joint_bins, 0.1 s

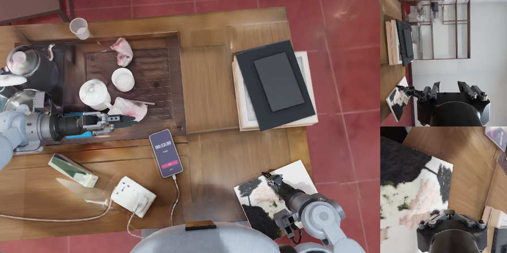R joints -123 47 43 135 -59 5 -38, 230 -243 11, 51 27 -81, 72 38 58, 0. L joints 103 30 -32 -102 -132 41 74, 364 142 360, 0 -100 1, 0 1 100, 43. Camera 166 15 1139, 22 -2 -98, -8 -100 0

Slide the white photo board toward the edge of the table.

124 129 132 130 128 130 131 0 128 128 128 128 128 128 128 125
